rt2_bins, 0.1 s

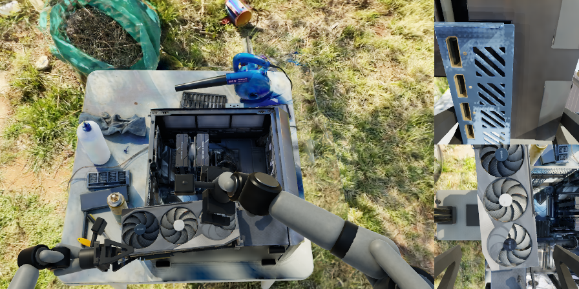R 370 -26 480, -1 43 -90, 100 3 0, 89. L 295 178 269, 13 -99 0, 0 0 100, 71. Camera 68 -47 1350, 47 -1 -88, 1 -100 1

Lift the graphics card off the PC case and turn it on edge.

0 128 128 128 128 128 128 0 128 130 128 129 128 126 171
